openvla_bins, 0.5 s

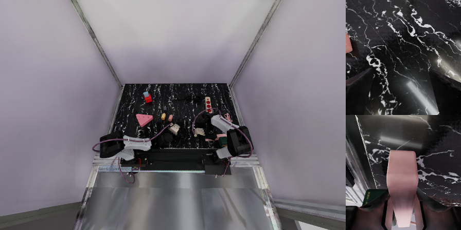R 311 178 952, 9 68 72, -8 -72 69, 27. L 29 130 923, 59 -46 67, 78 54 -31, 86. Camera 964, -2 -50 -86

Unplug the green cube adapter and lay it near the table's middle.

96 104 142 142 154 168 0 140 132 129 128 129 128 253
